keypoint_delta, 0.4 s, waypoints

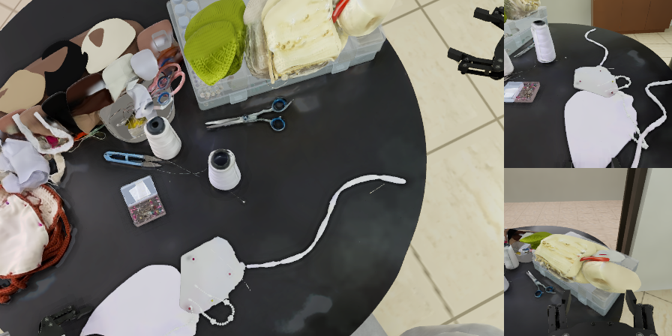R 312 696 413, -79 26 55, 57 -1 82, 70. L -261 926 14, 74 52 43, 50 1 -87, 51. Camera 943, 0 96 29, 100 0 0

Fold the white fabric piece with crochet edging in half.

L500508500498500504502500496
